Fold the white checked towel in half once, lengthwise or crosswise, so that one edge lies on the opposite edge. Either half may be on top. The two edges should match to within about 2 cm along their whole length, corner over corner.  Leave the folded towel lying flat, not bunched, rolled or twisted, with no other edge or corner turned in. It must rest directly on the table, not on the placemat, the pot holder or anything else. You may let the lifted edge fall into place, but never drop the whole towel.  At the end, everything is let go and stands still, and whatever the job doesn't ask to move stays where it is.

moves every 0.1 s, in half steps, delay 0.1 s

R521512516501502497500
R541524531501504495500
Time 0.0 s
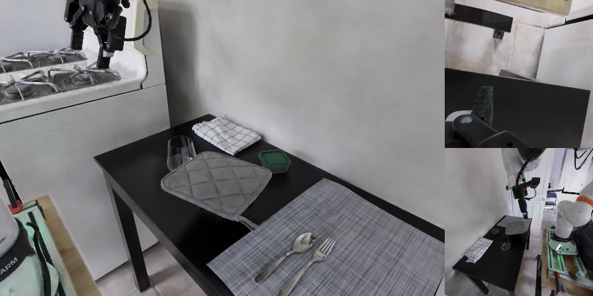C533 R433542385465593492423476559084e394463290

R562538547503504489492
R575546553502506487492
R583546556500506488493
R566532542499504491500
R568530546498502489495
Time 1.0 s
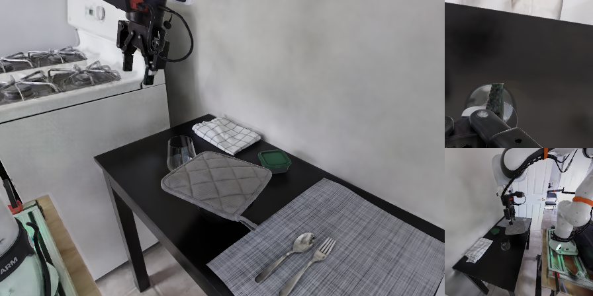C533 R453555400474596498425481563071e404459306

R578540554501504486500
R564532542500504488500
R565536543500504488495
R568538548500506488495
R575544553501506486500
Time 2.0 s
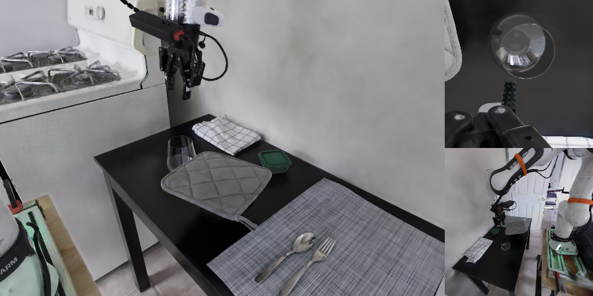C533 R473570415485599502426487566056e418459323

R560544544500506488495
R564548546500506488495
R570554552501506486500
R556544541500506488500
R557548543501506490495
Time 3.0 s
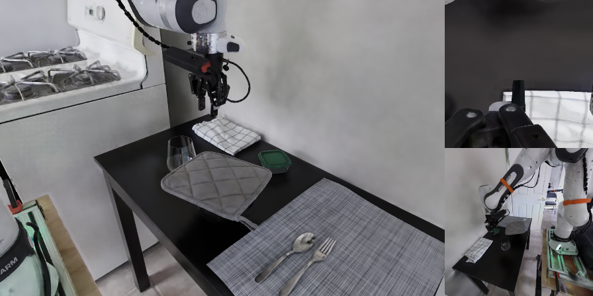C533 R490589429496600505429494570045e432466340

R568562546503508485500
R556550537500506488500
R554554538501506490495
R559558542501506490495
R561560545502506487500
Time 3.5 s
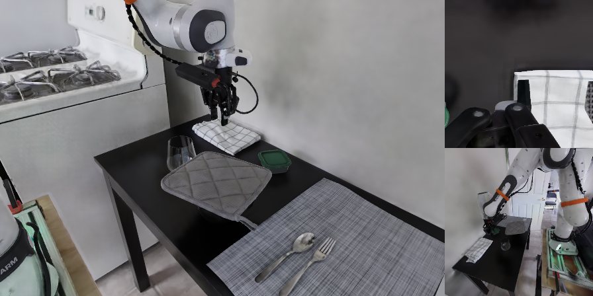C533 R499599435502600506431497572037e439471348

R553554539500504488500
R547548537499504491500
R541540534500502493500
R539532531
R536528525
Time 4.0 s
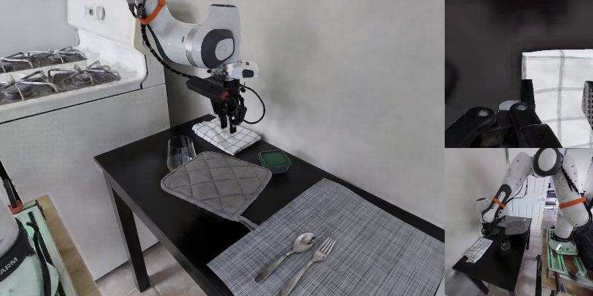C533 R506608440505600507432499574035e445478355

R531522521
R527518519
R526516517
R525516515
R525516515
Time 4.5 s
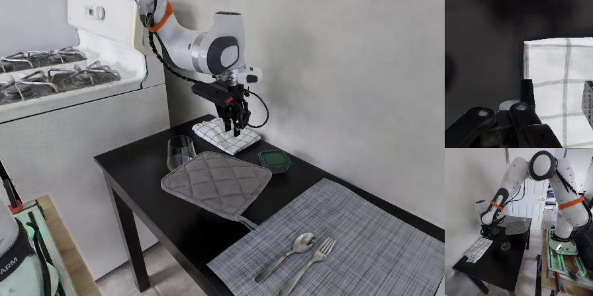C533 R509612442506600507433499574035e447482358

R524516514
R520510511
R518506511
R516502507
R515500505
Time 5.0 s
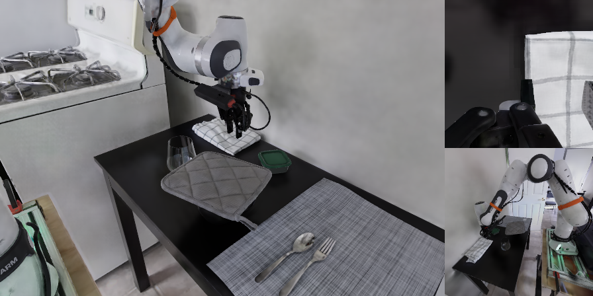C533 R510614444506600507433499574035e449484359

R512500505
R512500505
R509500504
R506502503
hold
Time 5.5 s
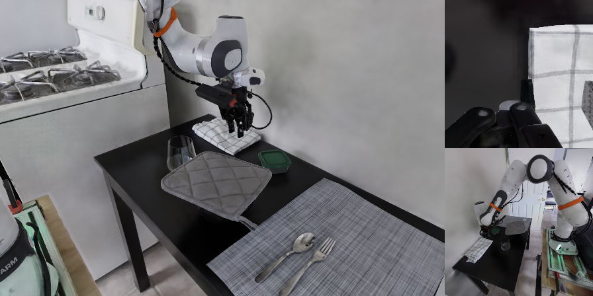C533 R512614444507599507432500574035e449484360

hold
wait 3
R503502501
R505508501
R508510502
R511514503
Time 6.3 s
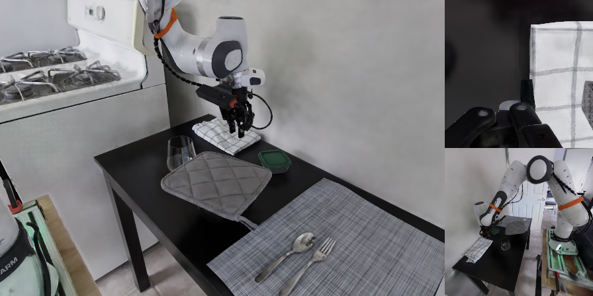C533 R513615445508599507433500574035e449485360

R512516505
R511514503
R512516505501498502500
R512516505
R511514503
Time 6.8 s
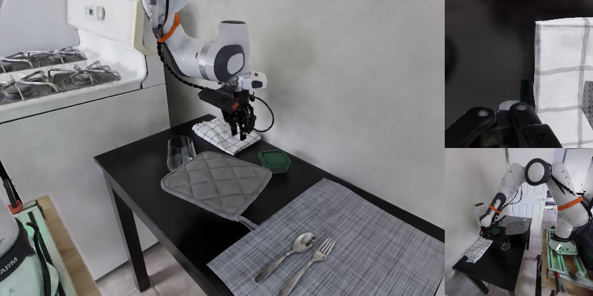C533 R514617445508599507433501574035e450487362

R511514503
R511516503501496502500
R511514503
R511516503
R513518502501494502500
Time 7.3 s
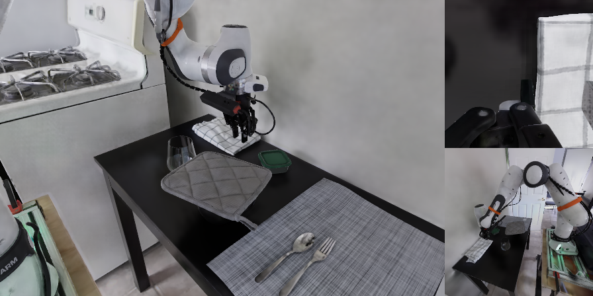C533 R515620446508599506433501575035e451489363

R512516500501494502500
R512516500501494502500
R512518500501494502500
R509516499501494502500
R509516499501494502500
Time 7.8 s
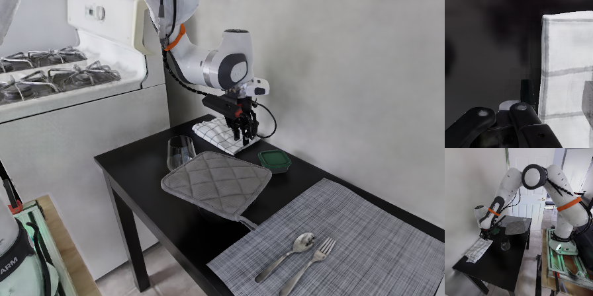C533 R517623446508599506433501574035e453491364

R509518499501494502500
R509516499501494502500
R507516500501494502500
R506518499501494502500
R506518499
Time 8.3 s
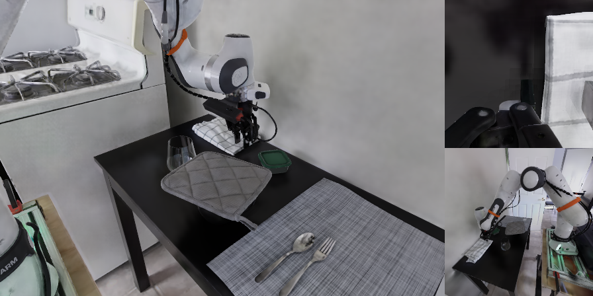C533 R517626446508600506433501574035e454493365

R506518499
R505522497
R503524498
R502528496
R500500500500500500500
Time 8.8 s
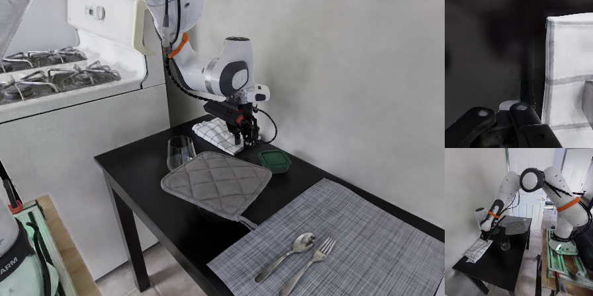C533 R517627447508599506433501574035e454495366

R500500500
hold
R498502497
R498500497498500501490
R498496497498500501490
